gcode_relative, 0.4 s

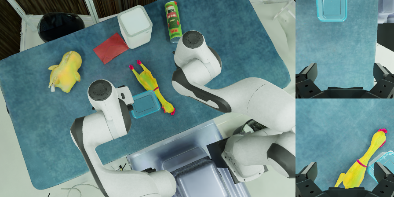R 411 -82 240, 1 1 -100, -74 67 0, 85. L 321 253 313, -2 1 -100, -100 -1 2, 85. Camera 82 196 1449, 21 -8 -97, -35 -94 0

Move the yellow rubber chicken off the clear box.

T1 G91 G1 X19.7 Y44.4 Z-24.5 A0.0 B0.4 C-10.8 S84.9
